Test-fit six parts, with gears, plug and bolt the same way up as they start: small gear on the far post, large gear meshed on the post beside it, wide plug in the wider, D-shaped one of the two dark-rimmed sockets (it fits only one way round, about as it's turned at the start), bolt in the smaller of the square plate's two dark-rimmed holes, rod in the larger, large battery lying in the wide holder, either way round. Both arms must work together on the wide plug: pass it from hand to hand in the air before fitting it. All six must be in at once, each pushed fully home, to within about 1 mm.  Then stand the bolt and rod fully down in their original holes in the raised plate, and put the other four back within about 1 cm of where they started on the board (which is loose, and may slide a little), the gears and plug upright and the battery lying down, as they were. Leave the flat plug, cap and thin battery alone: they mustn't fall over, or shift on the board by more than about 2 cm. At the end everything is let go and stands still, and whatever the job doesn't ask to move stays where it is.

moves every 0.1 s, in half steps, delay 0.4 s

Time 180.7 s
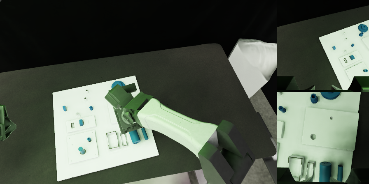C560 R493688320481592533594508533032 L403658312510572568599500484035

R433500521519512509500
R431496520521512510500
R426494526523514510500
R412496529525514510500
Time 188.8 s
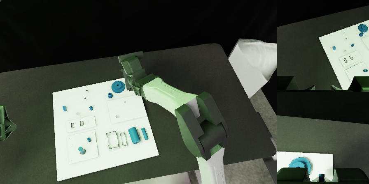C560 R495694375475567570596506528009 L403658312510572568599500484035

R499514504496496499491
R502518500494496497491
R500516502494496497491
R500512502
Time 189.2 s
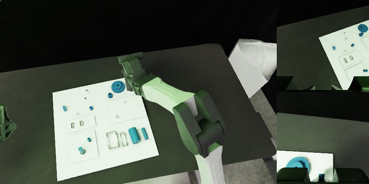C560 R495697376475568569596506529009 L403658312510572568599500484035

R502506500
R502504498
R502504498
R502504498
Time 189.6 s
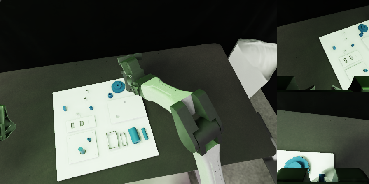C560 R495699376476570567596505529009 L403658312510572568599500484035

R502504498
R502504498
R502504498
R502504498
R502504498
R502504498
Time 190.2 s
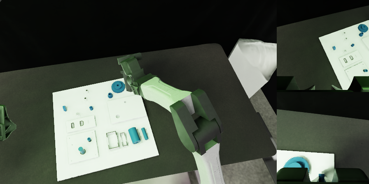C560 R494700377476570567595505530009 L403658312510572568599500484035

R502504498
R502504498
R502504498
R502504498
